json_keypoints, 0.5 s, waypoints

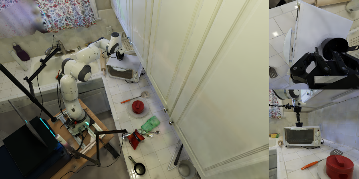R 657 157 244, 18 16 -97, 70 67 24, 37. Camera -72 -787 1290, 42 42 -81, 70 -71 0
{"arm": {"points": [635.7, 137.7, 360.7, 636.8, 137.5, 237.4, 676.8, 175.6, 250.8]}}

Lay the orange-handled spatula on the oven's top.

{"arm": {"points": [630.5, 130.1, 383.6, 631.3, 130.0, 260.3, 671.4, 168.1, 273.6]}}
